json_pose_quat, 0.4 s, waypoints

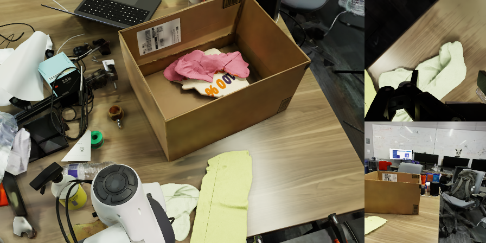R 313 468 168, 7 11 -99, 67 73 12, 82. Camera 93 372 996, 50 -11 -86, -23 -97 0
{"arm": {"position": [0.313, 0.468, 0.168], "rotation": [0.012, 0.361, 0.931, 0.061], "gripper": 0.082}}

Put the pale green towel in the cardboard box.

{"arm": {"position": [0.333, 0.497, 0.134], "rotation": [0.034, 0.351, 0.932, 0.080]}}
